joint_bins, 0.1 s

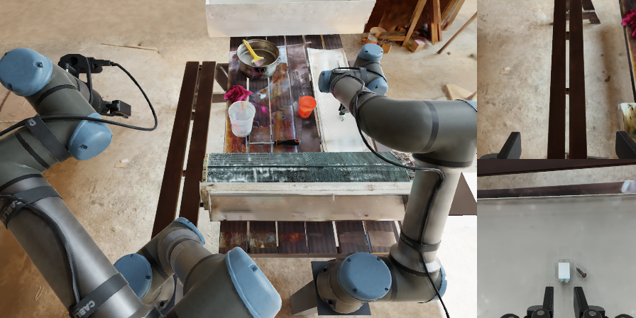R joints -90 -128 -81 -60 91 93, 707 -441 50, 0 0 -100, -100 7 0, 22. L joints -47 -54 -111 -84 72 40, 378 364 416, 48 -1 -88, -1 -100 0, 87. Camera -122 24 997, 52 0 -85, -1 -100 0

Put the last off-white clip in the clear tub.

127 127 128 129 128 127 62 128 128 128 128 128 128 255
